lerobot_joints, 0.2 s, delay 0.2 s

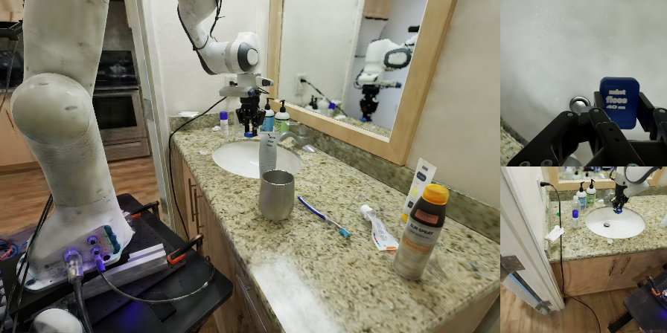R joints -15 20 22 -115 -16 130 16, 592 51 94, -2 -9 -100, -1 100 -9, 37. Camera -96 -579 392, 66 61 -43, 68 -73 2
{"j1.pos": -14.7, "j2.pos": 19.6, "j3.pos": 22.4, "j4.pos": -114.5, "j5.pos": -16.1, "j6.pos": 130.3, "j7.pos": 15.7, "grip.pos": 42}

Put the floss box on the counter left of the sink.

{"j1.pos": -0.8, "j2.pos": 33.3, "j3.pos": 28.5, "j4.pos": -101.9, "j5.pos": -22.0, "j6.pos": 129.3, "j7.pos": 13.7, "grip.pos": 0}
